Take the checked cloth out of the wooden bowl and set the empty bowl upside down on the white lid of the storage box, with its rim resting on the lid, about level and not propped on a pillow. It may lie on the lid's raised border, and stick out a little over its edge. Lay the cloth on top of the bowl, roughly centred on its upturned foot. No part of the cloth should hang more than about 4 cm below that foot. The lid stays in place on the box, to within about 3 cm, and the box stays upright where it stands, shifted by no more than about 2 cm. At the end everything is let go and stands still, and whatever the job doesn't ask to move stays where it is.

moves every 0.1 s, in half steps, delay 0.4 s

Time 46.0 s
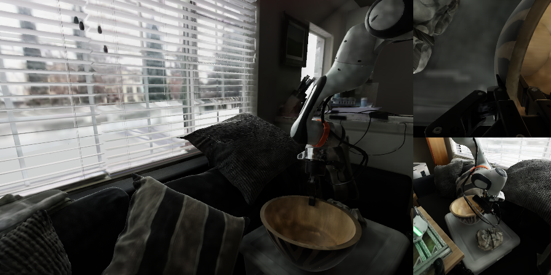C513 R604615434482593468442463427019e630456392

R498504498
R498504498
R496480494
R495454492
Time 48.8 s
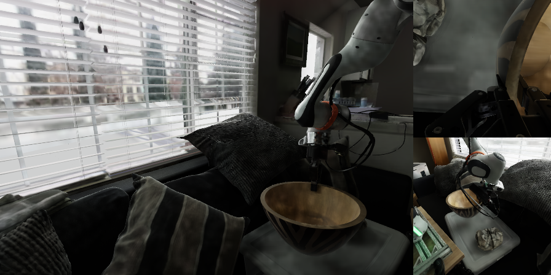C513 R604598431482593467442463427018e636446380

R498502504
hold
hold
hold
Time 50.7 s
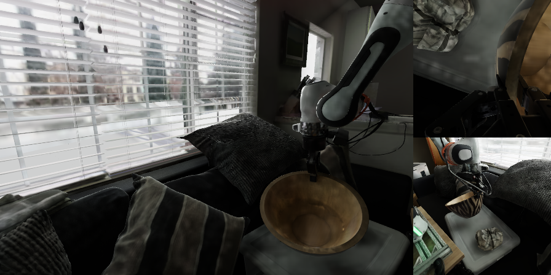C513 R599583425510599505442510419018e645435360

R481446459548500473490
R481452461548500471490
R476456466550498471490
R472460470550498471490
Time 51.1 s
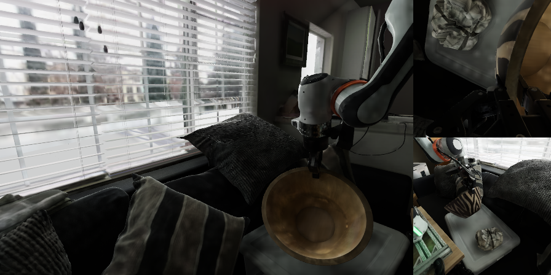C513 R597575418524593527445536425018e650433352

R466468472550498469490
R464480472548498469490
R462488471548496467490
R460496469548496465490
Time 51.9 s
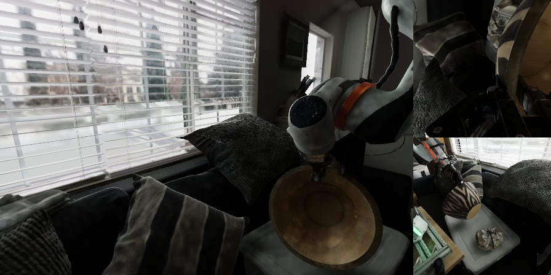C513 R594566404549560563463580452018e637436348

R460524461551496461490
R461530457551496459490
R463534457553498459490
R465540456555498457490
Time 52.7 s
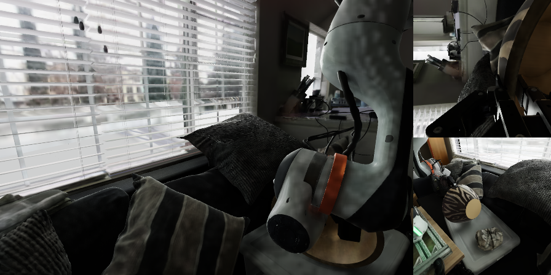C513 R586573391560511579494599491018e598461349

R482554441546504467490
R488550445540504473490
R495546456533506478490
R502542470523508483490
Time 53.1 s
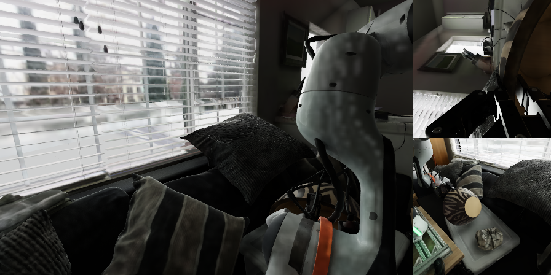C513 R580580385558482580511598514018e583485342

R507540482515508489490
R511536491509508491490
R514532497504506494490
R516534497502506494490
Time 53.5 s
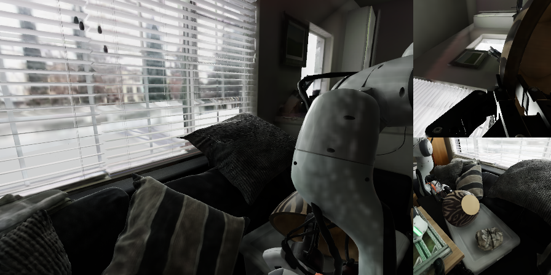C513 R577586378554463576521593531018e578505334

R518536499502506494490
R520540499502504494490
R520542499500504494490
R522544499
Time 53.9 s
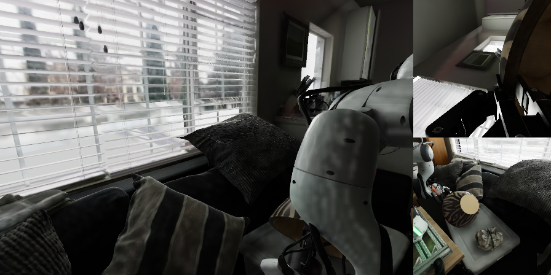C513 R576589376554458573524591535018e578512332

R522542499
R522540501
R522538503
R524536504
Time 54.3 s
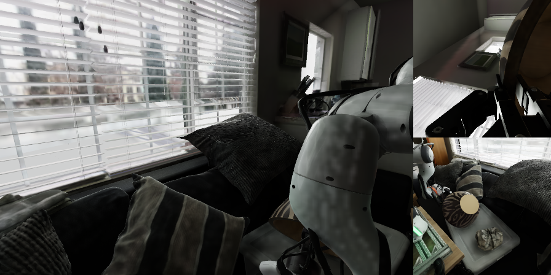C513 R575589376554457572524590536018e578514332

R522532503
R516524501
R510516501
R506512498
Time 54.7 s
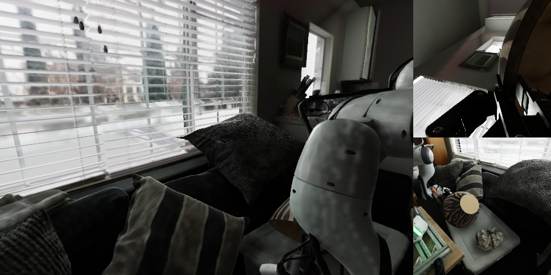C513 R576591376554456572525590536018e578516332

R506512498
R506510500
R504510502
R504508502
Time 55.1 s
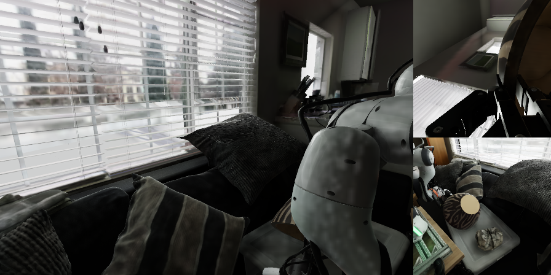C513 R577593376553455572527589536018e578518331

R504508502
R502506502
R502504504
R502504502
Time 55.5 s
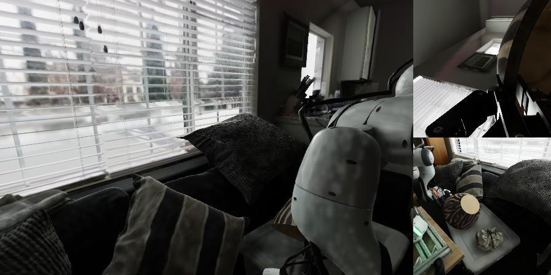C513 R578594376554455571527590535018e578518331

R500504502
R500502502
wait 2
R489520487494500506514
R478538472489500509510
R470558462483500515517
R463556451485500513509
R463550450485500511512
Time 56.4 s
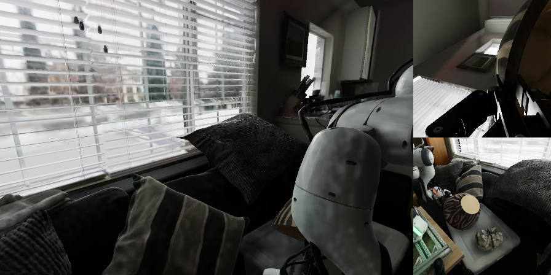C513 R578594376554456572527590535018e578519331

R461552449485500513507
R463552453483502513513
R467542460485502511507
R470548464483502515515
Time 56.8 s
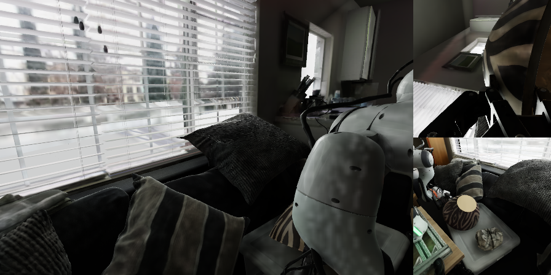C513 R576604373556466575521594527035e579521329

R474536470485502511509
R478542472483502515518
R483524477485504511511
R483530479487504509516
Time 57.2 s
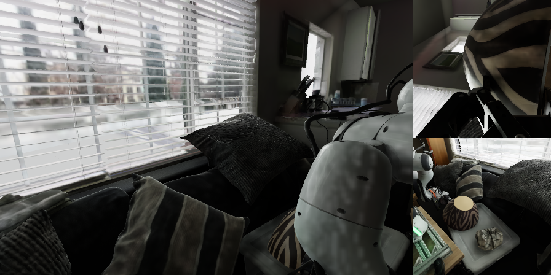C513 R573614369558478578514598518050e580525328

R487514481498504504508
R489512485502504500517e509530489
R493506488506504498511e509536485
R487494483508502497509
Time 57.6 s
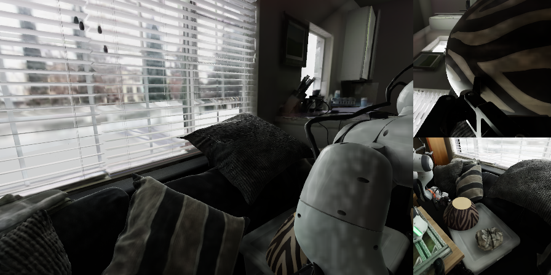C513 R571624366559491580506600507070e580527327

R479488477508500497500
R474492470506498496500
R470494464506500496500
R470504462502500498500
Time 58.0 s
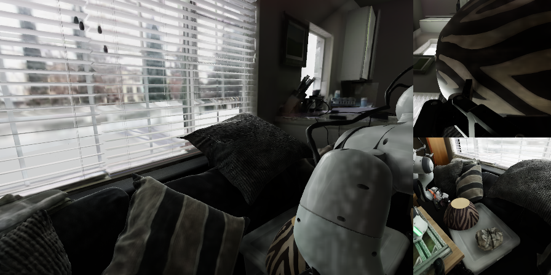C513 R570629365561495579503600504088e581530327

R472514462498500502500
R476528464490500507500
R482532469483502511500
R480520469477502517500
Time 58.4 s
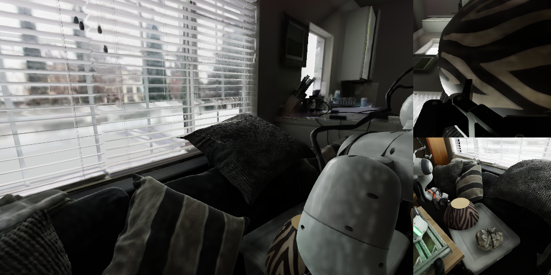C513 R568629363560494580504600505088e582532325

R476504468471504522500e479414513
R482484475466504526500e472368528
R491462483464504528500
R510446499464502528500
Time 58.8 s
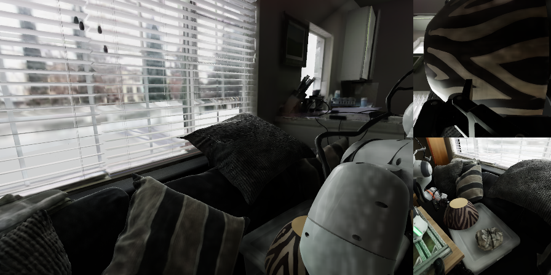C513 R565636359559504581498600497088e582534324

R529440510464504528500
R543436521468502526500
R546436525472500522500
R546438527479496519500
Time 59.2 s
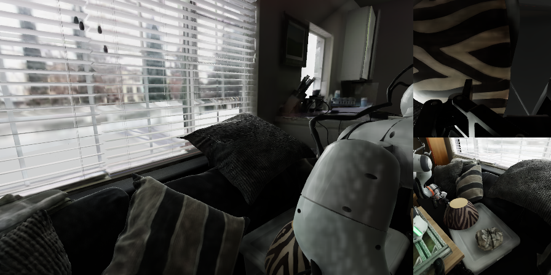C513 R558643355557529577483596477088e580524327

R539442521487492511500
R537446520491492511500
R535452522491492511500
R534456526487492513500
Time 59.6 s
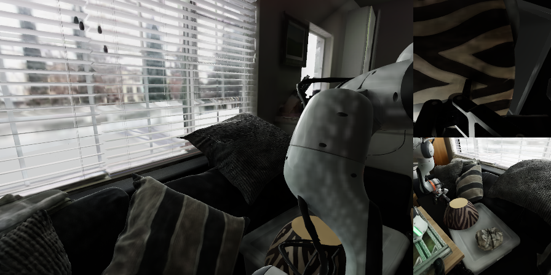C513 R560642356554552566468585459088e578504337

R536456530489494511500
R534458528493494508500
R530462526500494502500
R527466520506492500500
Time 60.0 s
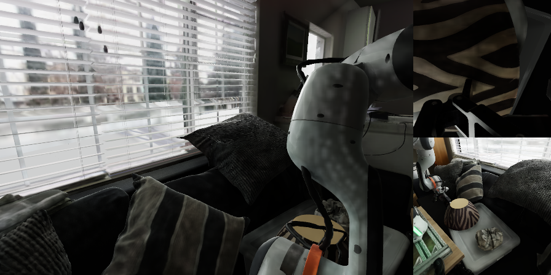C513 R561639357549563560461578451088e580493343

R521470515508492499500
R519470515508492499500
R517472517508492499500
R515472515508494499500
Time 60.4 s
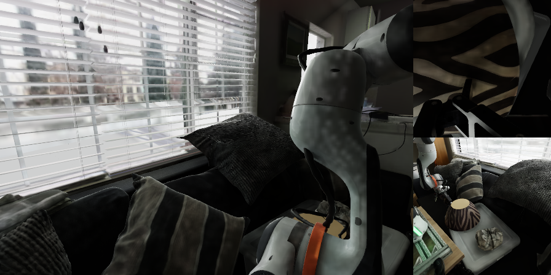C513 R563638358546569555457572445088e583486347

R511476515506498496500
R505482512506500496500
R499490508
R498498502
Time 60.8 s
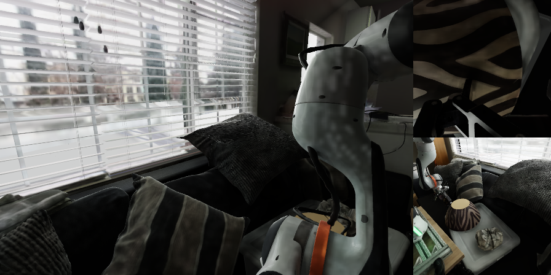C513 R564636359544569557458572445088e583485347

R496502498
R496504496
R496504496
R494504496
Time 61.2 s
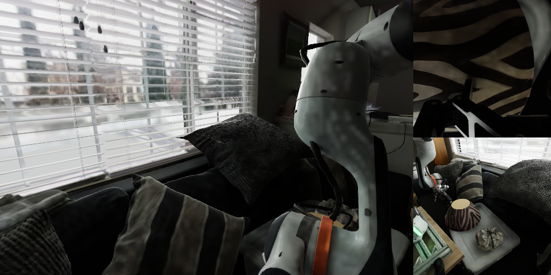C513 R566633361545567559459574447088e584483348

R494506496
R494506496
R494506496
R494506498
R496506498
R498506498
R498504498
hold
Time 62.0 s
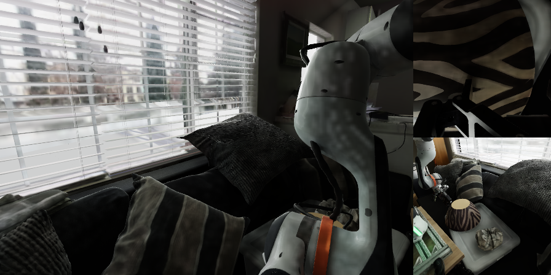C513 R566633361545567559460575447088e584483348

hold
hold
hold
hold
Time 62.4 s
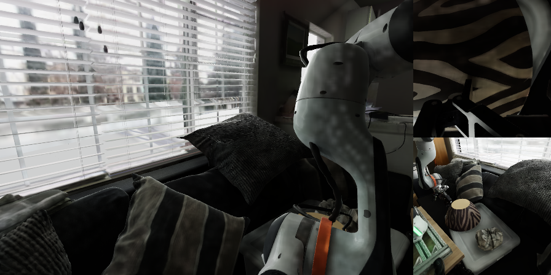C513 R566634360545567559459574447088e584483348

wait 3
R502470500496500504500
R502442500492500505500
R502394500487500509500
R508354501481500511500
R520330505475500514500
R529318512473500516500
R535366510477498513500
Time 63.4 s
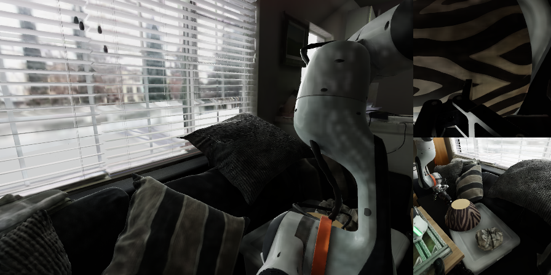C513 R564632360544567559459574447088e585480348

R560386532475498514500
R583402549473500516500
R594424562471500516500
R598438570475500516500
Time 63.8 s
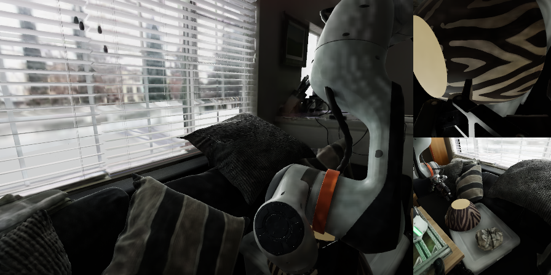C513 R562610361540574554454567442088e597463352

R594450566477500517500
R575464545481500515500
R571474543483500515500
R569480547483500515500
